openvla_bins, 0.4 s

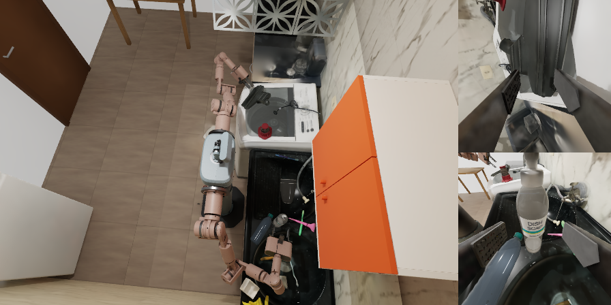R 326 482 1569, 26 -60 76, 96 27 -12, 81. L 176 -547 2063, 69 65 31, -41 1 91, 49. Camera 1826, 0 -39 -92

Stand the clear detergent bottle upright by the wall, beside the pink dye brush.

139 100 162 128 128 128 255 128 128 128 128 128 128 156
